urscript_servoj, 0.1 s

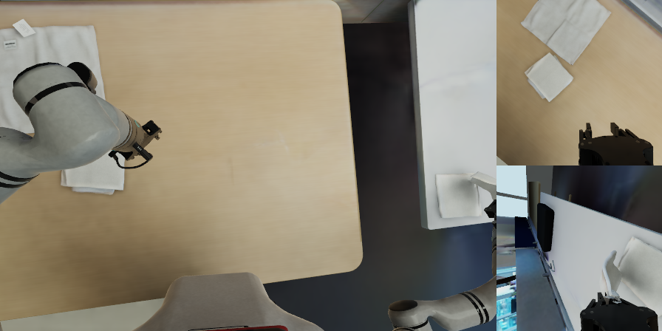R joints -3 95 -22 -61 -136 -46 240, 230 -793 204, 56 -63 -53, -29 45 -84, 9. L joints -74 -79 117 74 97 104 -280, 360 151 258, 0 1 -100, 71 -70 -1, 44. Camera 305 8 855, 2 -13 -99, 0 -99 13
servoj([-0.0451, 1.6568, -0.3829, -1.0672, -2.3659, -0.8091, 4.1838]) # right
rq_move(218) # right
servoj([-1.2935, -1.3755, 2.0506, 1.2929, 1.6989, 1.8151, -4.8813]) # left
rq_move(82) # left

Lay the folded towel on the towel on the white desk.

servoj([-0.0987, 1.7686, -0.3801, -1.1242, -2.3118, -0.7731, 4.1125]) # right
rq_move(255) # right
rq_move(77) # left
